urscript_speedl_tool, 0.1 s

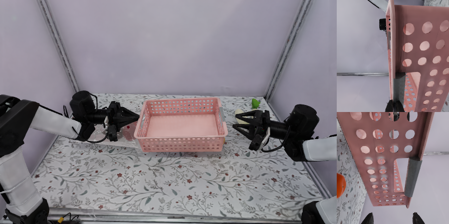R 238 445 472, -94 0 34, 1 -100 2, 42. L -120 442 495, 100 -1 -6, 1 100 -2, 3. Camera 668, -1 64 76, 100 1 0

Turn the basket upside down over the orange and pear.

speedl(in_tool([0.000, 0.066, 0.067, 0.01, 0.58, -0.01]), a=5) # right
rq_move(137) # right
speedl(in_tool([0.000, 0.000, 0.000, 0.00, 0.00, 0.00]), a=5) # left
rq_move(255) # left
